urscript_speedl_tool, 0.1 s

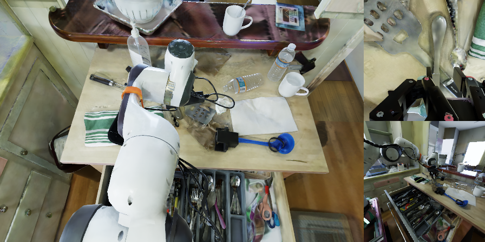R -18 729 500, -6 97 21, -97 -1 -23, 40. Camera 802, 1 89 46, 100 -1 0

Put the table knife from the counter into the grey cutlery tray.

speedl(in_tool([-0.001, 0.004, 0.001, 0.00, 0.00, 0.00]), a=5)
rq_move(139)
